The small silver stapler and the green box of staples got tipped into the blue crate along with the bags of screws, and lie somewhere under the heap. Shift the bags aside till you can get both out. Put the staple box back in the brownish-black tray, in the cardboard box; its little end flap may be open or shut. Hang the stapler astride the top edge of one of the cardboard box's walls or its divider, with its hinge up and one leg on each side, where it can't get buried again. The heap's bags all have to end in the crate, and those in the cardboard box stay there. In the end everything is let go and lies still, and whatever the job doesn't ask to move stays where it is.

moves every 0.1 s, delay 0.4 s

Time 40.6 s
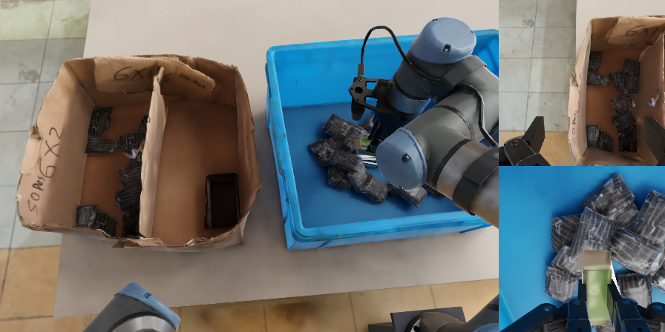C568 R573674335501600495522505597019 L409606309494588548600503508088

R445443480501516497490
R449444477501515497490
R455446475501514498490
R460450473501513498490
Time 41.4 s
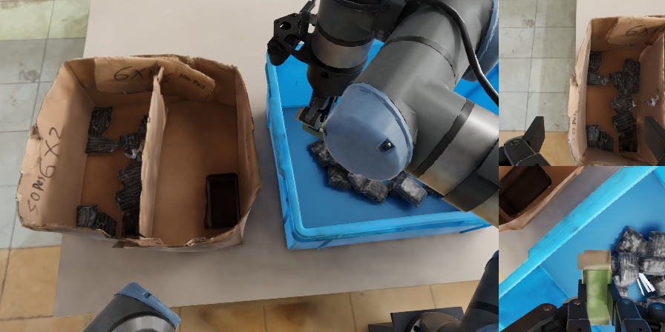C568 R534635325505600495557501582019 L409606309494588548600503508088

R491486490501504499490
R496493496
hold
hold
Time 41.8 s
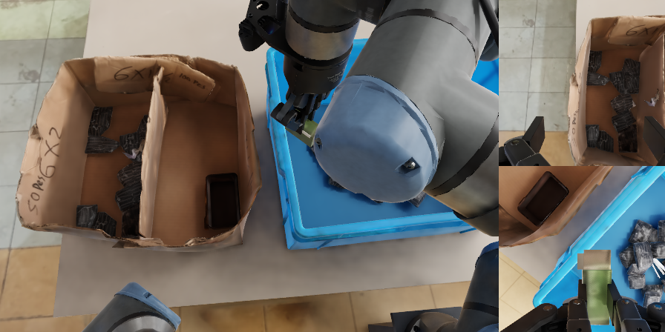C568 R524620316506600495568499573019 L409606309494588548600503508088

hold
hold
R498504500500501500490
R491513501501504500490
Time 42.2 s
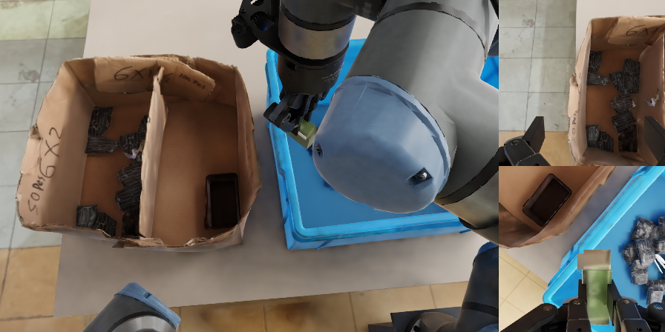C568 R523618315507600496570498572019 L409606309494588548600503508088

R480528503501508499490
R471544503502513498490
R465556502502517498490
R462566500503520498490
R461573497503521498490
R463578494503522497490
R467579491504522497490
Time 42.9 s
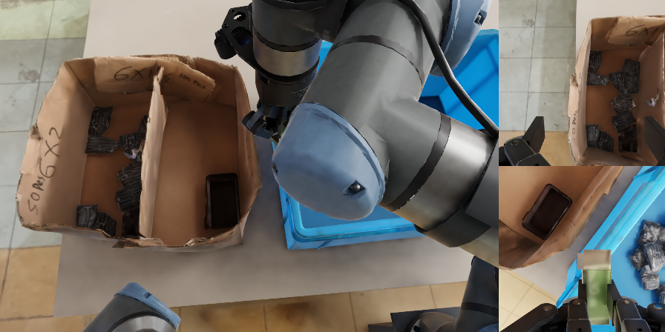C568 R515629316508600497577496563019 L409606309494588548600503508088

R471578489504522498490
R477573487504521498490
R483566487503519499490
R488555488503516499490
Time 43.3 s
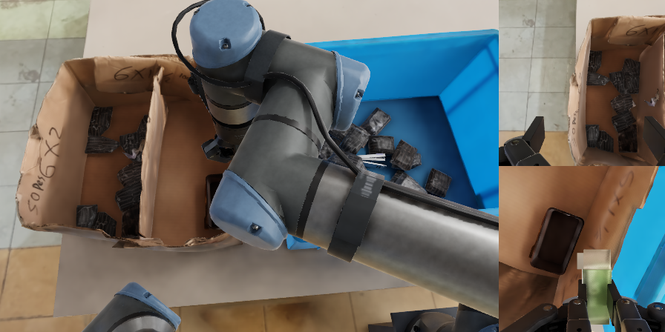C568 R501655315510600498591492541019 L409606309494588548600503508088

R493542490502512499490
R496526493502508499490
R499512496501503499490
R500504498
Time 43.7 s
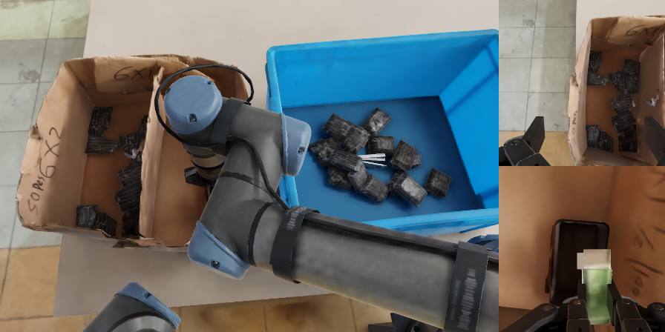C568 R493680311511599500598489516019 L409606309494588548600503508088

hold
hold
hold
R501507500
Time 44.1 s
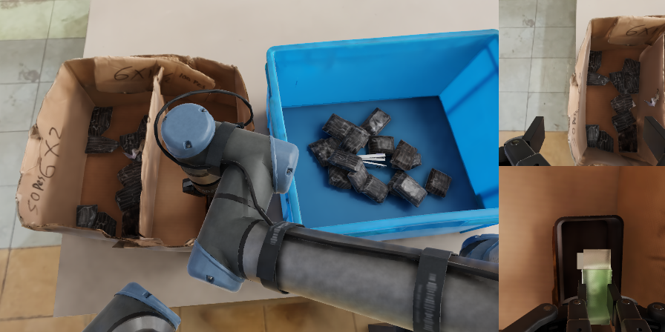C568 R492688309512599501599488507019 L409606309494588548600503508088

R501513500
R501517501500499500490
R501517501
R501516501500498500490
R502516501
R502513501
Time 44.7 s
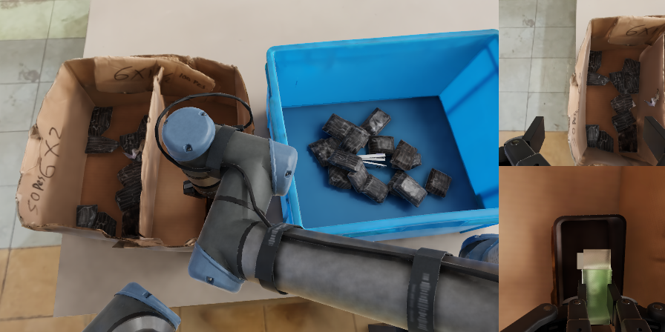C568 R492692309513599501599487507019 L409606309494588548600503508088

R501510501
R500508501
R500507501
R501507501
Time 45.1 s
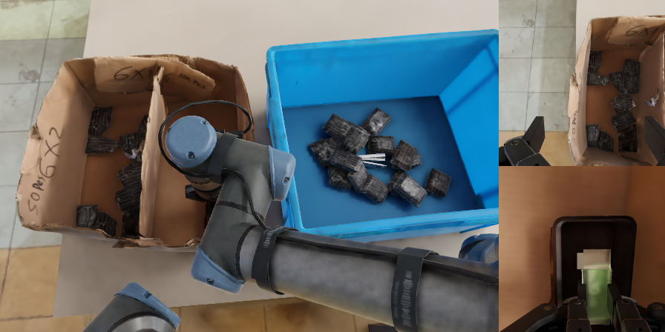C568 R492697309513599502599487509019 L409606309494588548600503508088

R501505501500500500514
R501504500500500500514
R500500500500500500514
R500497500500500501507
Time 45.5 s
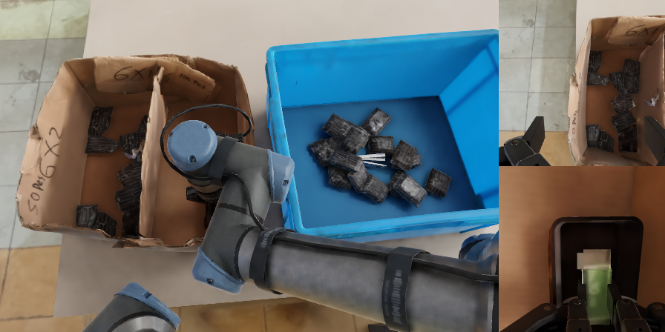C568 R492700309513599502599487509019 L409606309494588548600503508088

R499491500
R498485500
R498482501
R497481501
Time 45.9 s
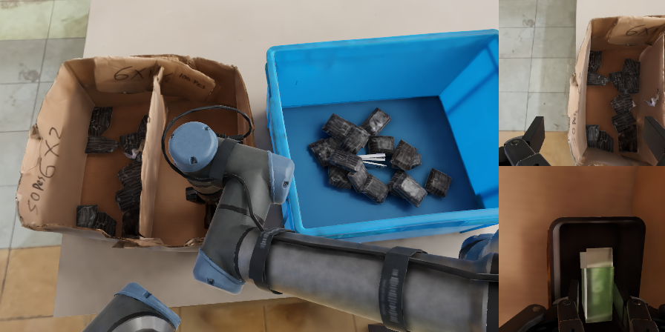C568 R492701309513599501599487509033 L409606309494588548600503508088

R497483500
R498489500
R498495500
R499498500
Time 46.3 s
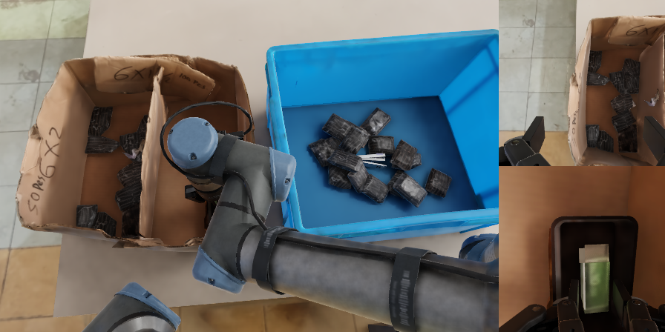C568 R492696309512599501599488509033 L409606309494588548600503508088

R499498500
R499498500
R499498500
hold
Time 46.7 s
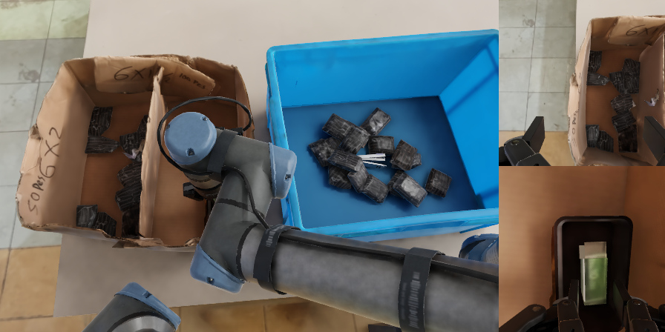C568 R492694309512599502599488509033 L409606309494588548600503508088

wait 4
R501492504500503500500
R506469514499512502500
R514436528499524504500
R527406538499535506500
R539389540499541506500
R551383535498543507500
R556390526498540506500
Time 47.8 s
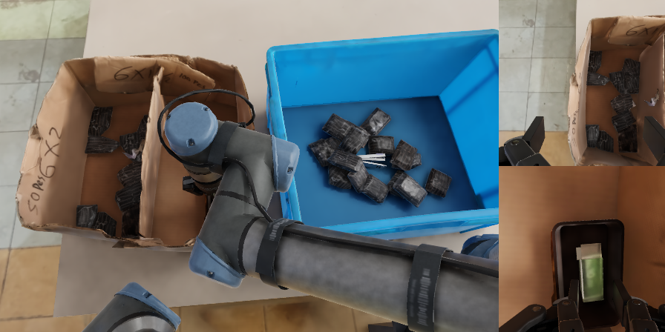C568 R493687312511599500599489501033 L409606309494588548600503508088

R552409516498533505500
R536441509499522503500
R517474504499511502500
R505494501
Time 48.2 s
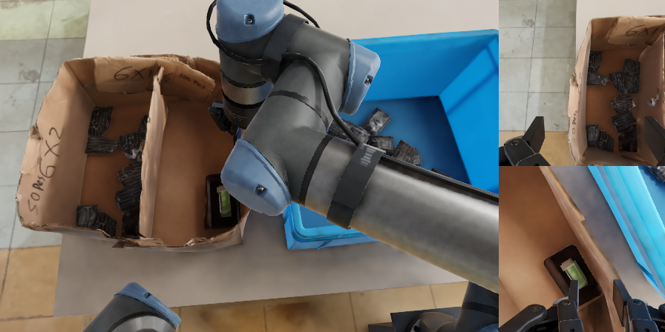C568 R507648325502600495588496453033 L409606309494588548600503508088

hold
hold
hold
hold
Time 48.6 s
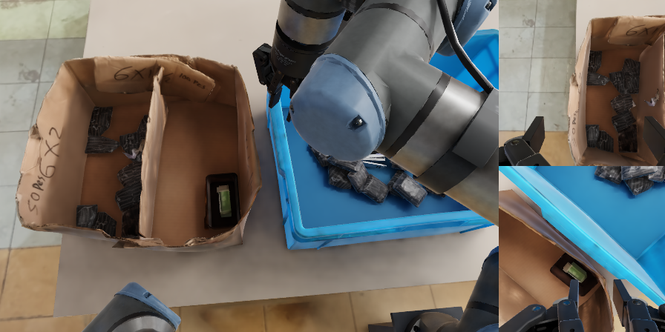C568 R519628327496600494574499432033 L409606309494588548600503508088

R504506504500501500500
R513519512500506500500
R526538524499512502500
R542557533499519503500
R558571537498524504500
R572580533498527504500
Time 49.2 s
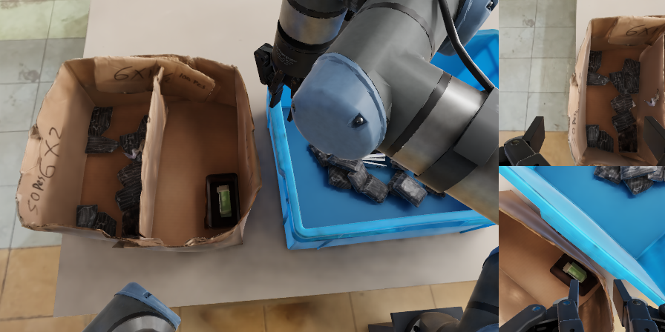C568 R519629328496600494573499431033 L409606309494588548600503508088

R583583526498529504500
R589583515498529504500
R590577503498529504500
R584568493499527505500
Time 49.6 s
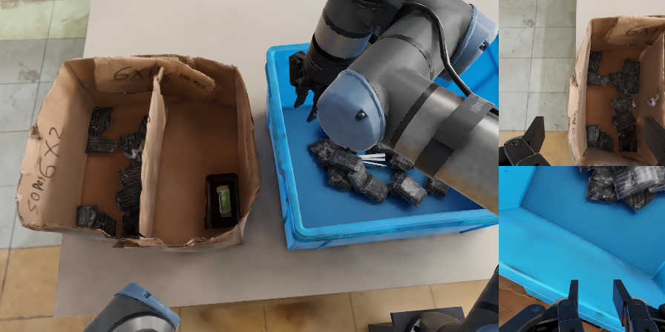C568 R536649339491599494555500416033 L409606309494588548600503508088

R572556486499523504500
R555541484500517503500
R534525488499511502500
R515512494500505501500
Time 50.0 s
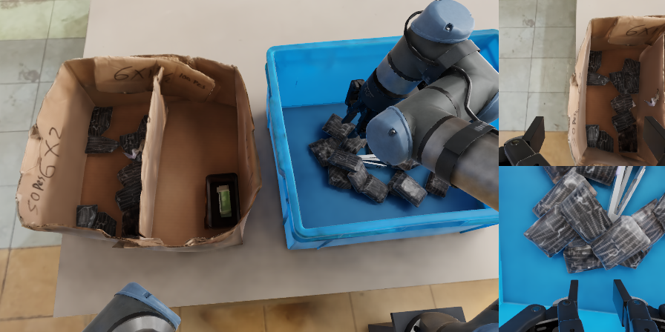C568 R571681343483598497517500401033 L409606309494588548600503508088

R503503499
hold
hold
hold
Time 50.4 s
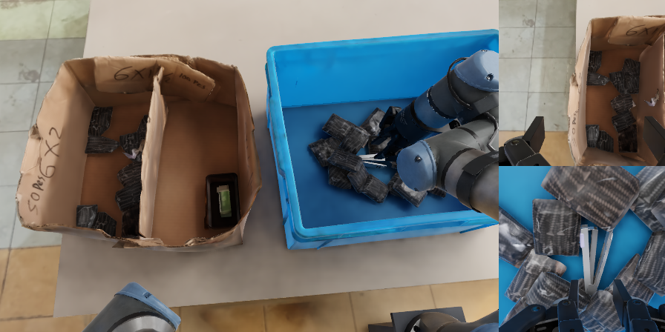C568 R585692339479598500501500400033 L409606309494588548600503508088

hold
R499506500
R499512500500499500500
R498517499
R499514499500498500500
R498513499
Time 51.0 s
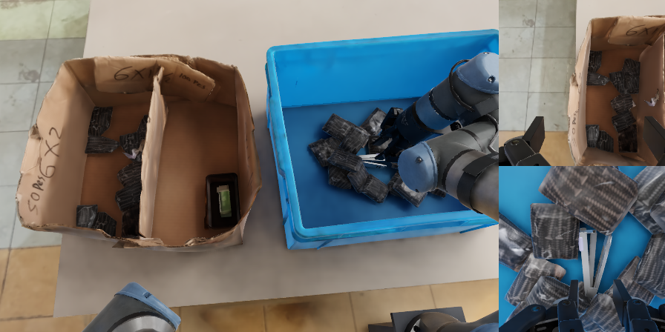C568 R586692339479598500500500400033 L409606309494588548600503508088

R498512500
R497513500
R497513500
R497513499
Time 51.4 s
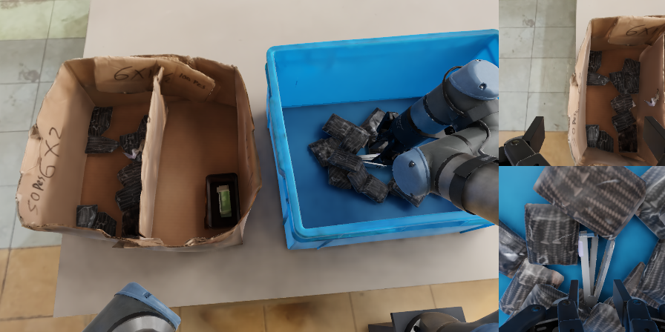C568 R585697339479598500502500400033 L409606309494588548600503508088

R497513499
R498513499
R498513500
R499509500499500500467
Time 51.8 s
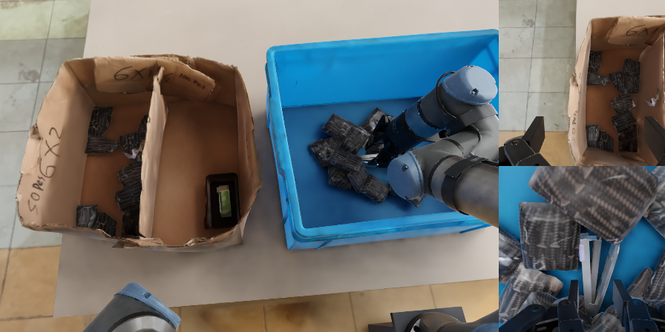C568 R584701339479598500502500400033 L409606309494588548600503508088

R499504500499500500467
R500501500500500500469
R500500500500500500481
R500500500500500500481
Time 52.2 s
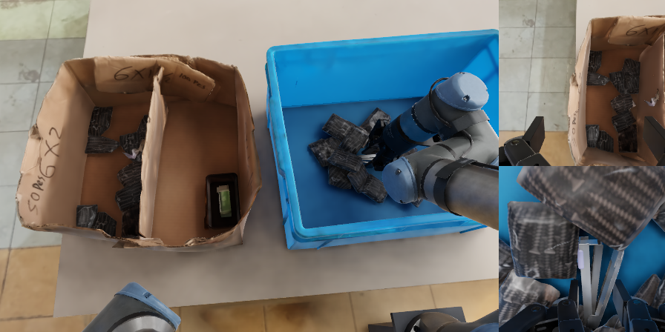C568 R583706339479598500502500400032 L409606309494588548600503508088

R500500499500500499481
hold
hold
hold
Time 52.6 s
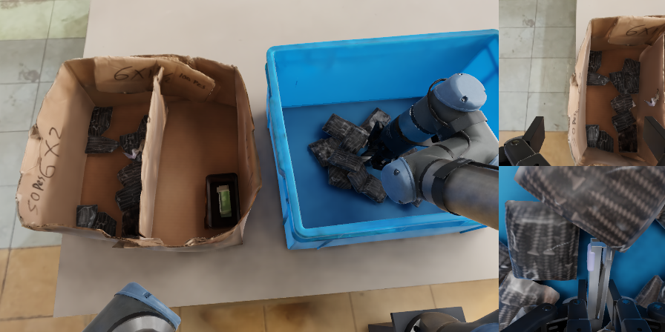C568 R583706339479598500502500400019 L409606309494588548600503508088

hold
R499497500500500492490
R498494500500500484490
R496490501501500477490
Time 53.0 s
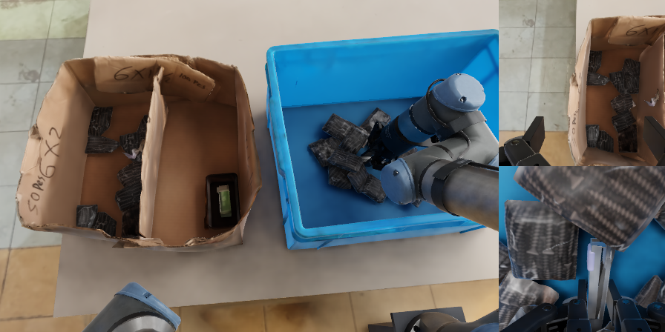C568 R583706338480598500502500400019 L409606309494588548600503508088

R496489502501500477490
R502489502501500484490
R508489502501500490490
R513489501501500494490
R513489502501500494490
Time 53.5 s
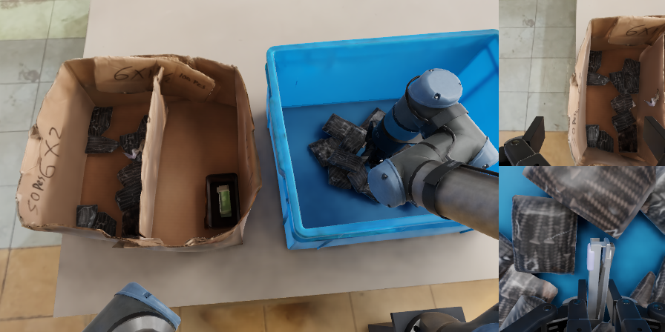C568 R583704338499600499502500400019 L409606309494588548600503508088

R508493501500500496490
R506491502
R505488501
R507484502
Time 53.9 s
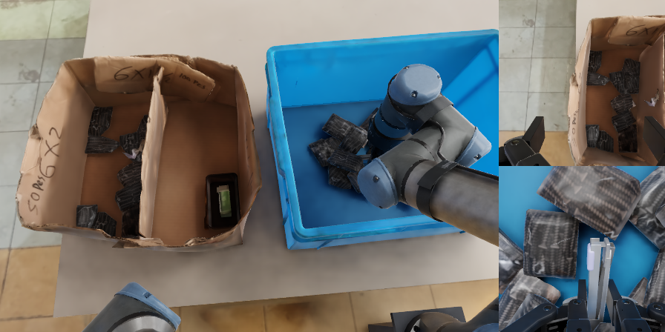C568 R586701338513599500502500400019 L409606309494588548600503508088

R508484501
R508484502
R508483502
R507483502
